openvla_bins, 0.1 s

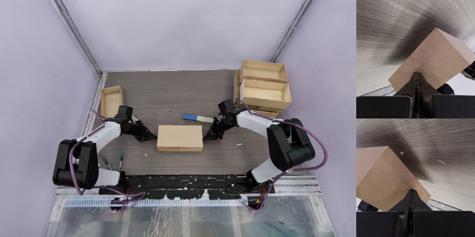R 136 102 864, -54 41 74, 73 67 16, 0. L -119 94 862, 61 21 77, 52 -83 -19, 0. Camera 856, -3 -49 -87

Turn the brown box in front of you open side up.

126 119 120 141 125 124 0 129 119 119 149 137 136 0
